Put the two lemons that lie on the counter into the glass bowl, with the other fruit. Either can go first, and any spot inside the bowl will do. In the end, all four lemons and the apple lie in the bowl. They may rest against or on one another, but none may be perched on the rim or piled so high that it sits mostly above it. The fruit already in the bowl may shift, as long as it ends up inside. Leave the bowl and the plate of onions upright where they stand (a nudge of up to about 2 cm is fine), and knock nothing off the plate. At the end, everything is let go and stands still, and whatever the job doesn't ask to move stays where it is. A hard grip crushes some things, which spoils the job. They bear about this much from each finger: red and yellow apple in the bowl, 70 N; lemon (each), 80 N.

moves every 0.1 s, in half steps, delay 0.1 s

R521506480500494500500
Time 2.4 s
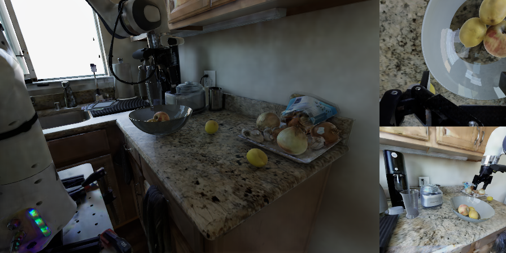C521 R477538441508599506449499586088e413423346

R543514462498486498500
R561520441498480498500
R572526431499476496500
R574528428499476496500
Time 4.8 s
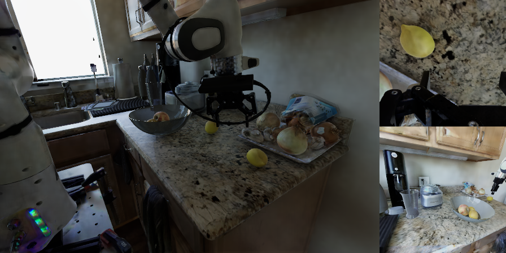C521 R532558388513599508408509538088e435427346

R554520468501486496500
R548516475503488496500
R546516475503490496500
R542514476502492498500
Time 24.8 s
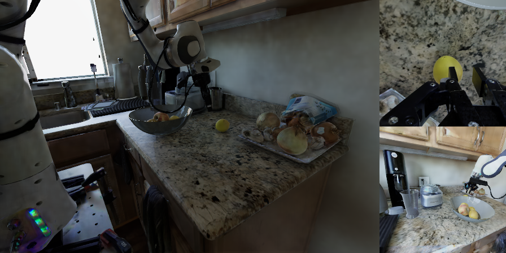C521 R519557450524596516497484599022e439434365

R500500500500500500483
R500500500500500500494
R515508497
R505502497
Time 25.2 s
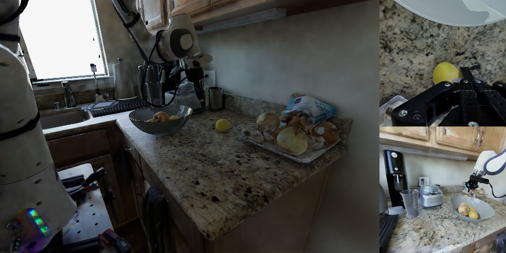C521 R514554451524596516504482598000e435432363

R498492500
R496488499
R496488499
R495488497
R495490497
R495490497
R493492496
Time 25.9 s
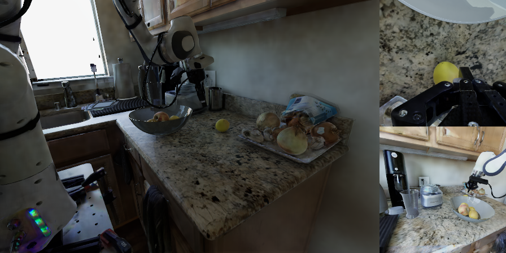C521 R515555451524596516504482598000e436432364

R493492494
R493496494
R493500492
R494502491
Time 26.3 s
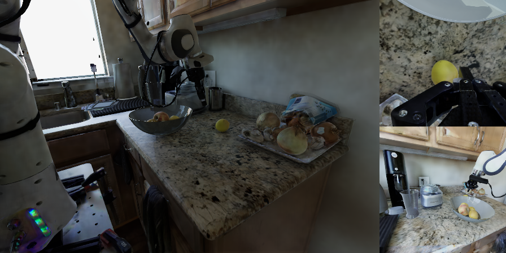C521 R515553452524596517503482598000e435432363

R494504491
R496502491
R497500493
hold
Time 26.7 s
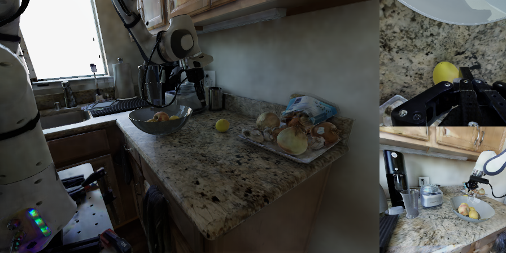C521 R514554451524596517503482598000e435432363

hold
hold
hold
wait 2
R527516497499488496540
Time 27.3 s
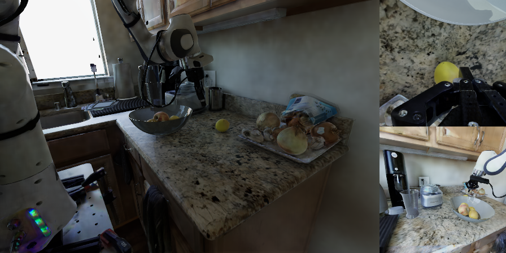C521 R514554450524596516503483598000e435432363

R553528493498476491540
R571542492496468489540
R576548499499468487540
R572548509498472489540
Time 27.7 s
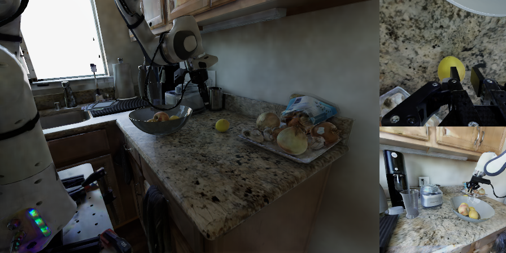C521 R519556447524596516492485599028e437433363

R553536519500480492540
R546532526502484492540
R541528529504486493536
R539528527504488493526
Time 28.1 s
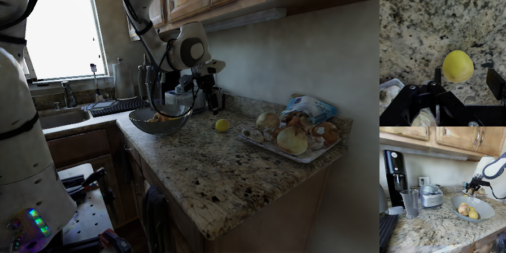C521 R525561445525595517482488598067e442435365

R540528523504488493516
R538526522502490492506
R536524522502490492500
R534524521502492492500
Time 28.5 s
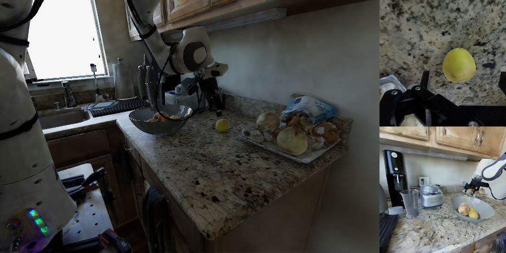C521 R527563446525595518477488597088e444437366

R534524521504492493500
R533520519504492493500
R529516518503494495500
R525512519503496495500
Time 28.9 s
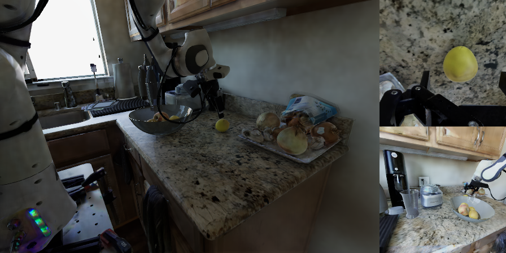C521 R529565446526595518474489596088e446438366

R522510521503498495500
R520510521503498495500
R518510520503498495500
R517510518
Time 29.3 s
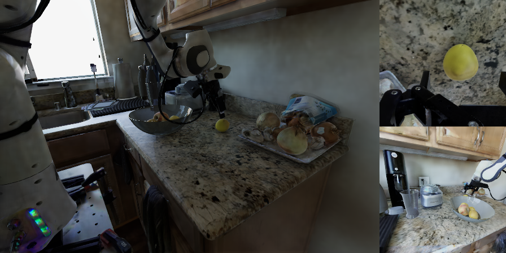C521 R530565447526595519473488596088e447439367

R512510511
R507504506
hold
hold
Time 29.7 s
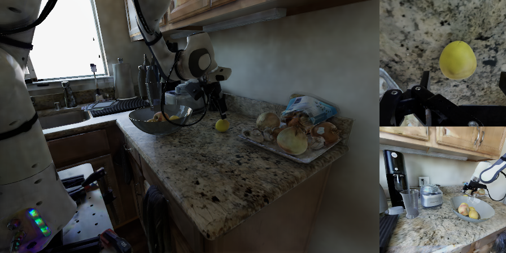C521 R532567449527594520472488595088e449441368

R500496498
R499496496
R497498495
R496498497
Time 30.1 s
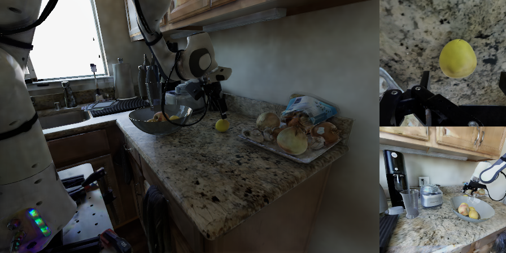C521 R532567449528594520472488595088e449441368

R496498497
R496498499
R494498499
R494498499
R496498497
R496498497
R496498497
R496498497
R496498497
R497500495
R497500495
R497500495
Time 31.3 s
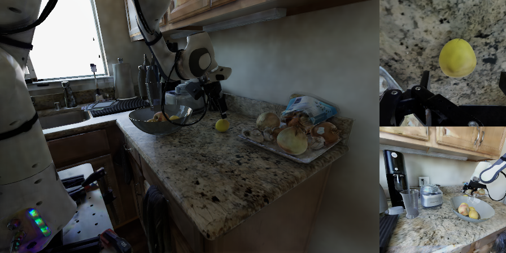C521 R532566449528594520472488595088e448441368

hold
hold
hold
hold
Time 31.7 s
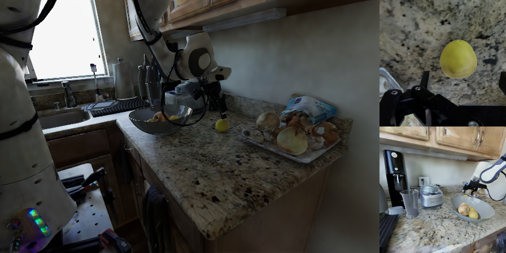C521 R532566448528594520472488595088e448441368

hold
R507526506
R512548509
R514556513
R519562518
R523558525
R529552528
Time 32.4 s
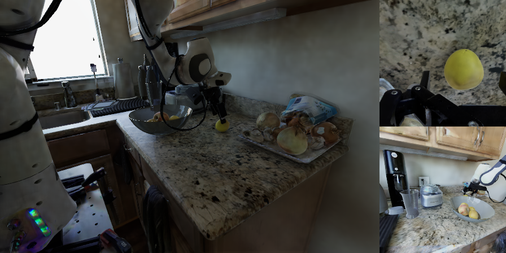C521 R531572447527595519473489596088e450443370

R529544528
R529538527
R527534526
R525532526
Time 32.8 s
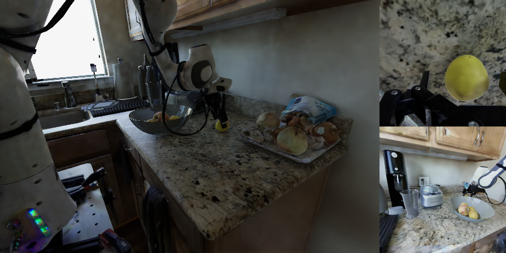C521 R533578448527595519473489596088e453446372

R523530525
R524528523
R522524523503500496460
R522522521503500496460
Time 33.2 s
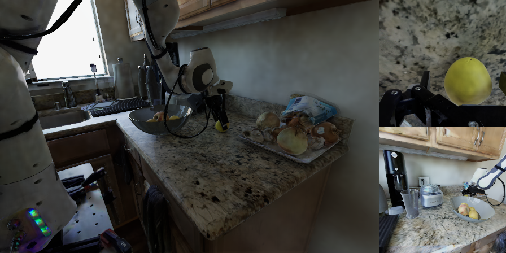C521 R533580449527595519473489596087e454448374

R520518521503498496460
R518516520503498496460
R517514518502498498460
R517514518502500498460
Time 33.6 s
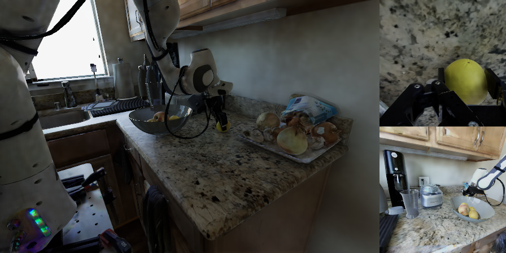C521 R534581449527594519473489596054e454449374

R517514518502500498460
R515514515502500498460
R510514512
R505512507
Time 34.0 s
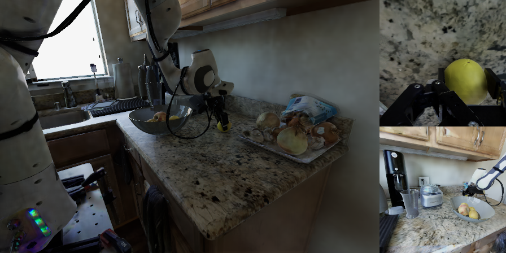C521 R536581451528594520473488595054e455450375

R502512502
R498512500
R496512497
R496512497
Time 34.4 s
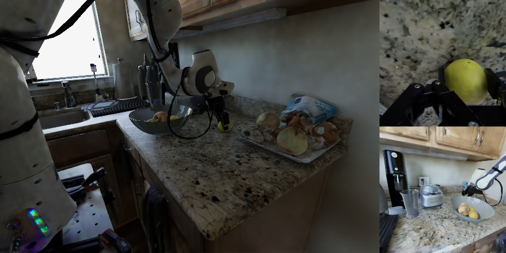C521 R536581452528594520472488595054e455450375

R496510497
R482478496
R471446494500504502490
R447402491498514508490
R423364486500522512490
R427380479498520512490
R406372470497522514490
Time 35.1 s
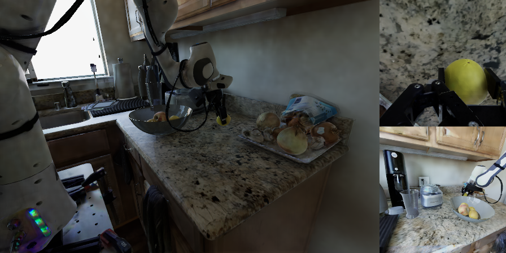C521 R534572454528594520478486597054e451446373

R390376461498526518490
R366384458498530520490
R388412460499524516490
R376418458499524516490
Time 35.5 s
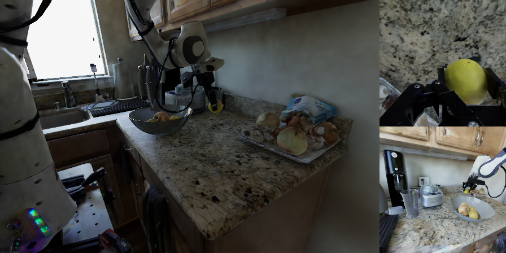C521 R523556454525595517490485598054e441436367

R376442458499524516490
R372458457499524516490
R370478459499522514490
R370494459499522514490
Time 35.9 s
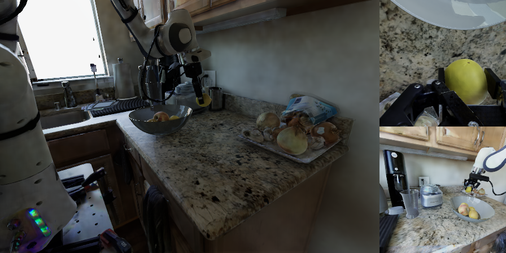C521 R510550452522597514502485599054e433431362

R378514458497522514490
R386528458497522514490
R402542461498520512490
R418546464500518510490
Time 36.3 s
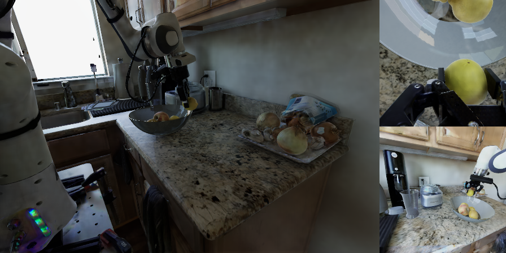C521 R494554450518598511513486598054e428428359

R439536471500514508490
R453538472501510506490
R468536479501506504490
R475532485
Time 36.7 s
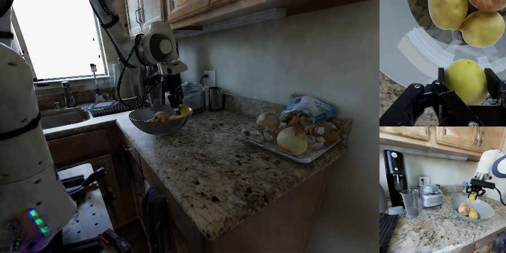C521 R487561448515598510520487597054e428429360

R479528485
R481524484
R485518485
R485516483
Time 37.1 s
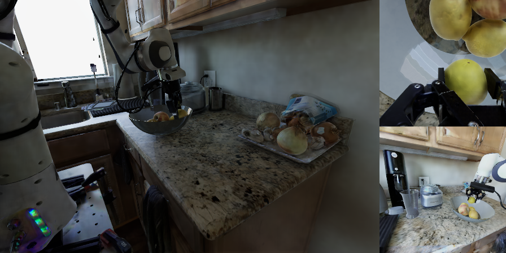C521 R485566448514598510521487597054e429430362

R487516483
R487510483
R490508481
R490506481
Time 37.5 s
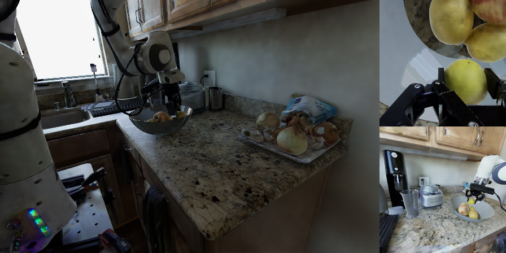C521 R484568448514598511521486597054e430430364

R490506481500502500520
R490506480500502500520
R490504480498502500520
R492502480498500500513
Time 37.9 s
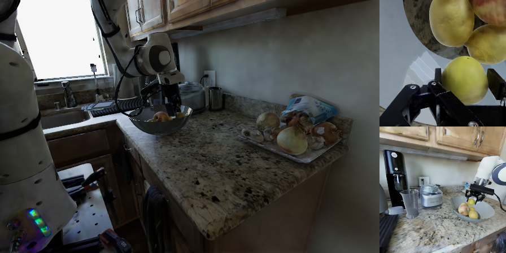C521 R484569448514598511521486597066e430431364

R492498482
R491496484
R491494486
R492492488
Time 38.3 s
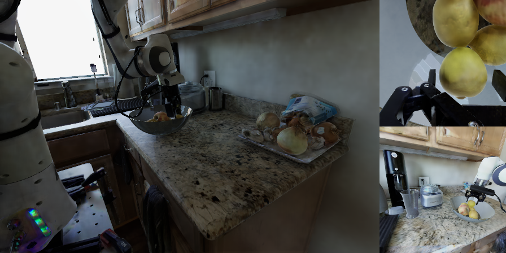C521 R484570447514598510521487597074e430431364

R496490491
R497490493
R499494496
hold
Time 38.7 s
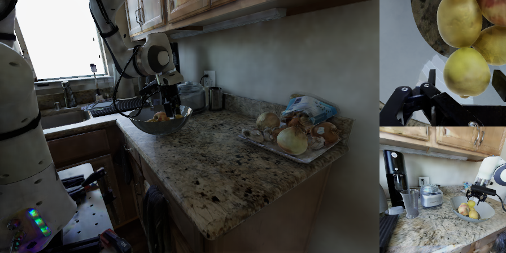C521 R483569446514598510521487597074e430430363

hold
hold
hold
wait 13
R501500504
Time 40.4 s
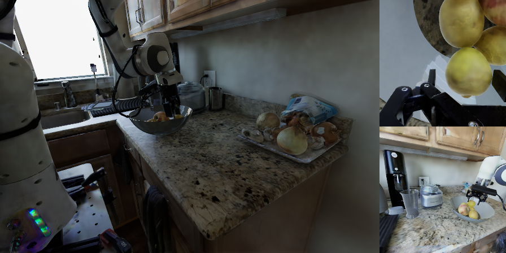C521 R483569445514598510521487597074e429430363

R501498504
R501462504502500500514
R502428502500500500514
R500382500500500500511
R493346492
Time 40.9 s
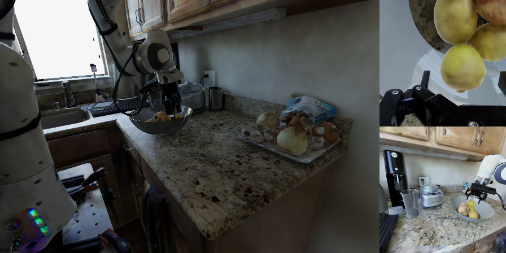C521 R484565447515598511522486597088e428429361

R488358489
R482384486
R480432486
R480470486499498506500
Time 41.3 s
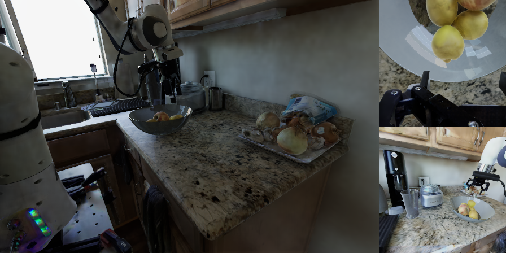C521 R485546448517598511522485596088e421425352

R482492488499498506500
R484500490497498505500
R484500489497498505500
R484500490497498505500
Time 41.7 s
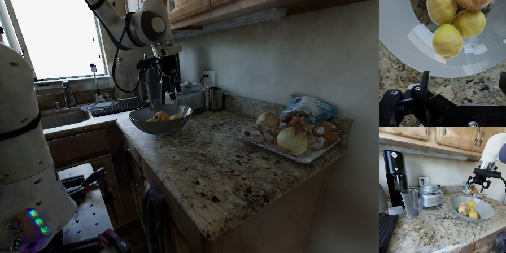C521 R485543447517598511522485596088e420424350

R488498491499498506500
R493496492
R499494494
R501494494
